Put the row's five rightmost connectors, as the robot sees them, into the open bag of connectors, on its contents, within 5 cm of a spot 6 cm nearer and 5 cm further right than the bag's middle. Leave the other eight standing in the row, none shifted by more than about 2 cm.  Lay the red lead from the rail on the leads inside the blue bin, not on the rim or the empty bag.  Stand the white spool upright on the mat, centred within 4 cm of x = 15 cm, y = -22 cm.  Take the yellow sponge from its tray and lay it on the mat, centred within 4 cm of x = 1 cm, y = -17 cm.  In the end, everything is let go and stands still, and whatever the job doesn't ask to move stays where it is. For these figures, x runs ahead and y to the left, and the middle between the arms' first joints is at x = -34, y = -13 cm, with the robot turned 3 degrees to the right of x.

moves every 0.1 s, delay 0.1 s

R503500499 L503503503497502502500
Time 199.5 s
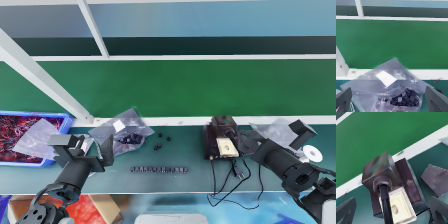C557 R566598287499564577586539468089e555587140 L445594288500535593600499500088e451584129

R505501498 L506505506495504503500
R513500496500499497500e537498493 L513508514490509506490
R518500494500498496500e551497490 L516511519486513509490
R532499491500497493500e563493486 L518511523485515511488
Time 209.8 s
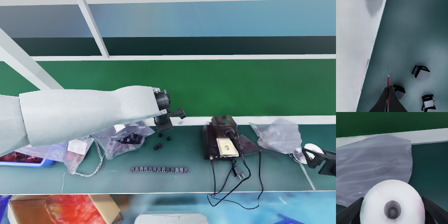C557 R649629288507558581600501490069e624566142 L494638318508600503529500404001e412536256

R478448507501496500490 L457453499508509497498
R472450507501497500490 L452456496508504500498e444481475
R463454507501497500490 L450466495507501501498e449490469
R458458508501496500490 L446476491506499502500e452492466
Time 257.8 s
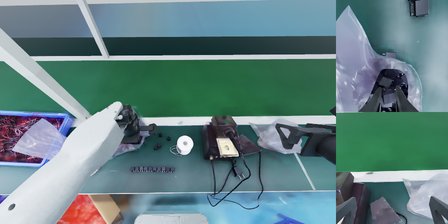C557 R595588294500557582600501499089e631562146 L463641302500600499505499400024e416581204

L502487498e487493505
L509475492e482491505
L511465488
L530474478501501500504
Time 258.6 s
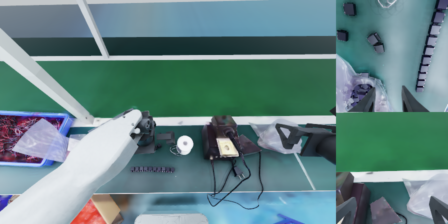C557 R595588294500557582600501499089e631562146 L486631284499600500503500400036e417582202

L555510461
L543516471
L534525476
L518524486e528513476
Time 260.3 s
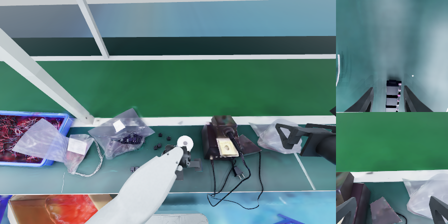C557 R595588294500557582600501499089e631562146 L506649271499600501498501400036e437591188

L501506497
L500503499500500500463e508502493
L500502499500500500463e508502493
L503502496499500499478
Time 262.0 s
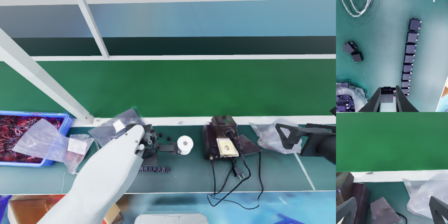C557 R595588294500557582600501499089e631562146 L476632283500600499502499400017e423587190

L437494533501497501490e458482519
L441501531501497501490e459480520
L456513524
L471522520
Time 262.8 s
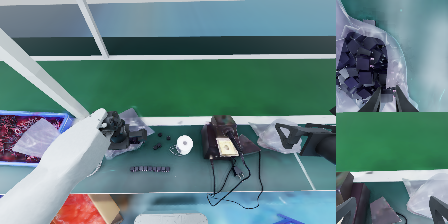C557 R595588294500557582600501499089e631562146 L455641294501600498504498400017e411582196

L491499508
L496499504
L500498502
L500498502
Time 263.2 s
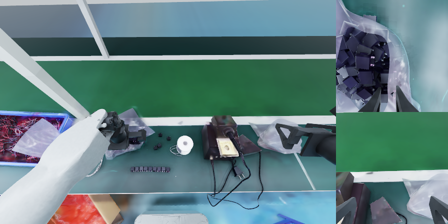C557 R595588294500557582600501499089e631562146 L453641296500600499506499400017e410581197

L500498502
L500498502
L499499502
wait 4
L500500500500500500514
L500499500500500500507
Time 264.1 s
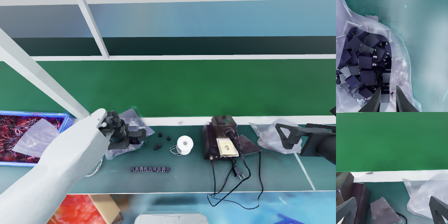C557 R595588294500557582600501499089e631562146 L452641296500600500506500400018e409581197

L501493499500501500505
L502487497e487492505
L510474493e481489506
L514463490500502500500
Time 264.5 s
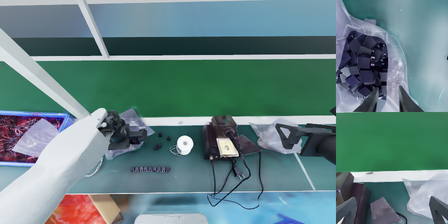C557 R595588294500557582600501499089e631562146 L455637293500600499505499400024e407580198

L534473483501503500504
L552489474502503500500
L569504463499504499512e518509500
L572508460498504498511e524511500
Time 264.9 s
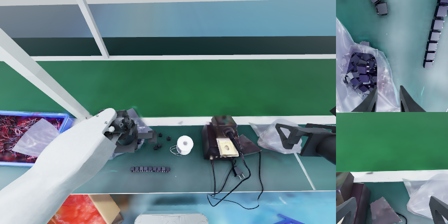C557 R595588294500557582600501499089e631562146 L476632282499600500500500400033e409580199

L564507468499503499506
L560504476
L550514478
L540523481499502498500
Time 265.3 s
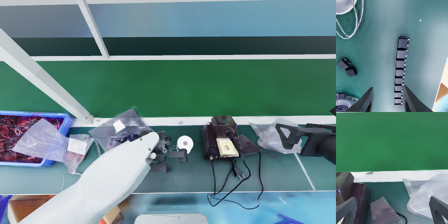C557 R595588294500557582600501499089e631562146 L498635273500600501498501400036e419585197

L520523490e526512483
L506521492e519510482
L504512493
L503505493
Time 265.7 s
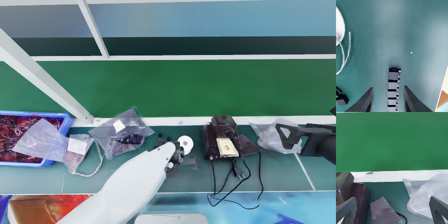C557 R595588294500557582600501499089e631562146 L501642271500600500498500400036e426587194

L501501497
hold
hold
L501504498
L502509498500502500500
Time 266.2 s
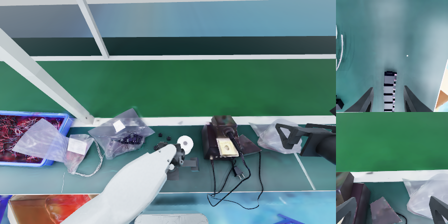C557 R595588294500557582600501499089e631562146 L501642272500600501497501400036e427588192

L503515496
L503520494499503500500e513506487
L502518493e514506485
L504515494
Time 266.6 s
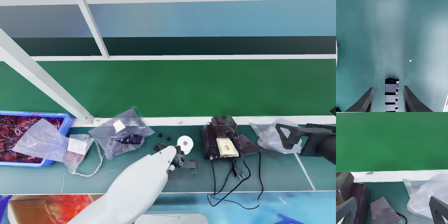C557 R595588294500557582600501499089e631562146 L501648271500600501494501400036e429589191

L503509495
L501506498
L500503499500500500463
L500502499500500500463e505502495
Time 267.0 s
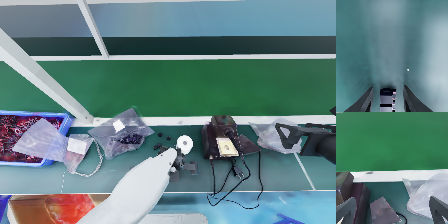C557 R595588294500557582600501499089e631562146 L502650270500600501494501400021e431590188

L500501498499500500478e505502495
L502502497499500500483
L502502497499500500483
L500501500500500500483
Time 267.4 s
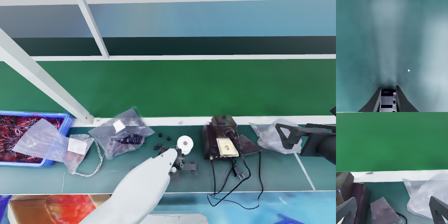C557 R595588294500557582600501499089e631562146 L502650270500600501494501400017e432590188

L499494500
L499487499500499500490
L495471503500498500490
L490456509501497500490
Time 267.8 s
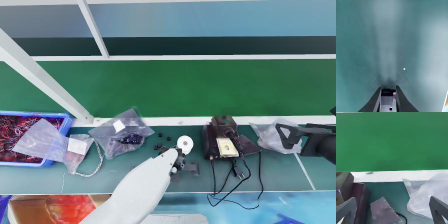C557 R595588294500557582600501499089e631562146 L502646268500600498495498400017e431589189

L469459526502496500490e484494511
L450466543503495500490e480492514
L438479546502495501490
L438485541501496502490
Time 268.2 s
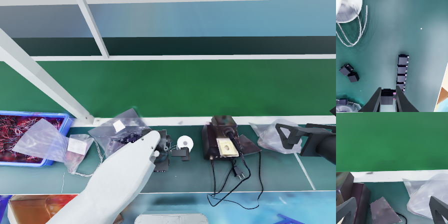C557 R595588294500557582600501499089e631562146 L486632281501600500501500400017e425587193

L442492540500496502490
L446497540500497501490
L463511530e481489516
L479523519e487492511
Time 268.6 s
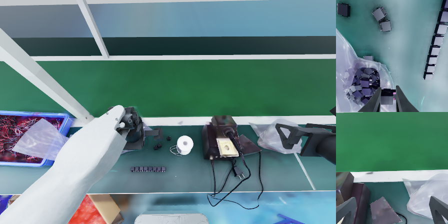C557 R595588294500557582600501499089e631562146 L466632296500600501505501400017e417583199

L490524507
L496519503
L501510501
L503506500e495497503
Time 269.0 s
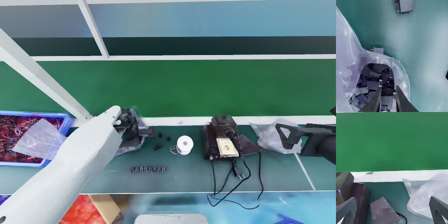C557 R595588294500557582600501499089e631562146 L463640297499600500505500400017e415582201

L502503500e493496503
L496499501
L494496506
L497496505
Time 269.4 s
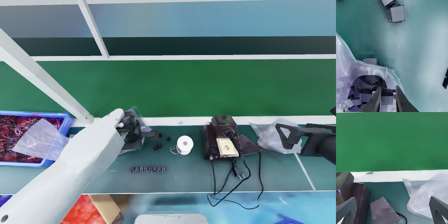C557 R595588294500557582600501499089e631562146 L464641296500600499505499400017e414582201

L499497503
L499497503
L499498502
L499499502
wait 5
L500499500500500500514
L500499500500500500507
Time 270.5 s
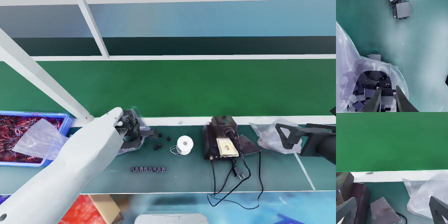C557 R595588294500557582600501499089e631562146 L464641297500600499505499400018e414581201

L501494499500500498505
L502488498500500496500
L509474494501500491500e484494496
L515465489501501488500e481493494
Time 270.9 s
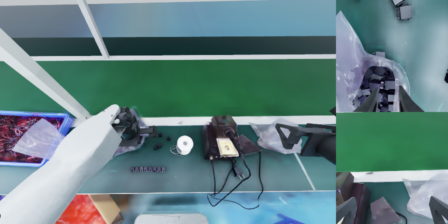C557 R595588294500557582600501499089e631562146 L466635297507600501506500400024e413581201

L532464486501501484507
L549468486501501481507
L568475482500502479512
L577479479500503479509e528513491
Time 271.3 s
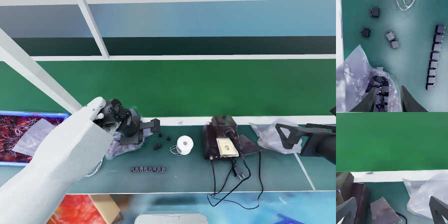C557 R595588294500557582600501499089e631562146 L486620293534594504505502400035e415583197

L574478483500502479512e529513491
L567477485500502480509
L566476488502501480513
L572477483501502479509
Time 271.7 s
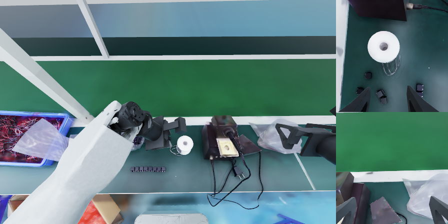C557 R595588294500557582600501499089e631562146 L508612290555583506505504400048e427587194

L572480481500502480513
L568482485500502482510
L557494491500502487506
L549506495499501491500
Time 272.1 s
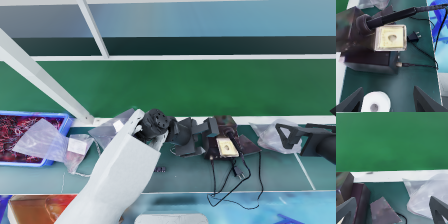C557 R595588294500557582600501499089e631562146 L537605286574567505503505400060e445591190

L536516498499500495500
L528519499
L517517502e509499505
L511514503e504499506
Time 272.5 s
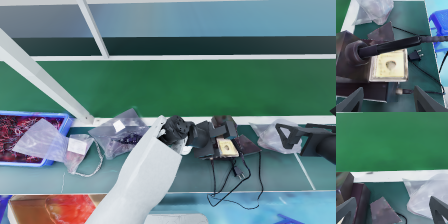C557 R595588294500557582600501499089e631562146 L546612286576565505504504400060e452592190

L505507503
L502504504
L502502501
L502501500
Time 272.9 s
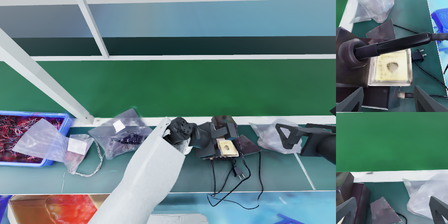C557 R595588294500557582600501499089e631562146 L547614287576565505503504400060e453591191

L502499499
L502499499
L502499499
hold
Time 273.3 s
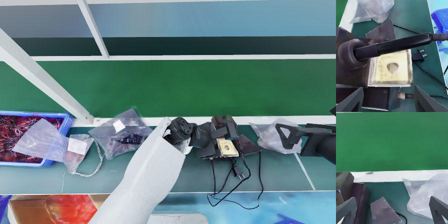C557 R595588294500557582600501499089e631562146 L547614287576564505503504400060e453591191

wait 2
L503502500
L507505499
L512509498
L516510497
L512508498
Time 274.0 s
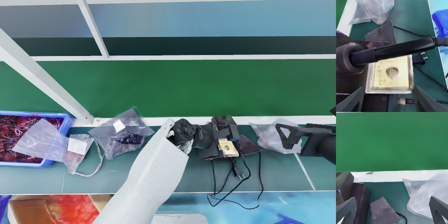C557 R595588294500557582600501499089e631562146 L551617287577564505503504400060e455591191

L507506500
L503505501
L502505501
L501503501e496499505
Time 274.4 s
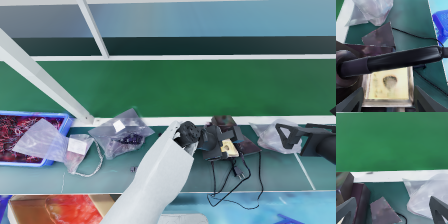C557 R595588294500557582600501499089e631562146 L554619287577564505503504400060e457591191

L501501500e496499505
hold
L496502502
L497502501
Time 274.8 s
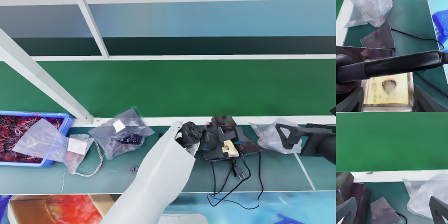C557 R595588294500557582600501499089e631562146 L555619286577564504502504400060e456591192

L497501501
L498501501
hold
hold
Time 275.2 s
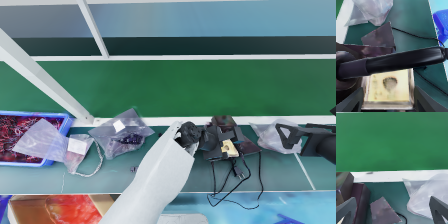C557 R595588294500557582600501499089e631562146 L554619287577564505503504400060e456591192

hold
L500502500
L501503500
L501505500
L501504500
L501504500
